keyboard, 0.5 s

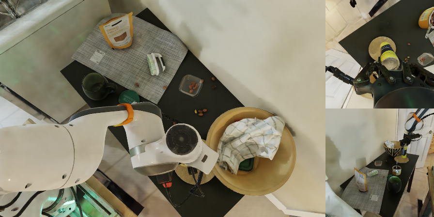R 88 930 133, 13 99 4, -21 -1 98, 58. Camera 1104, 0 95 30, 100 0 0

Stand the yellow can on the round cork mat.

> d16 f16 s36 e3 x41
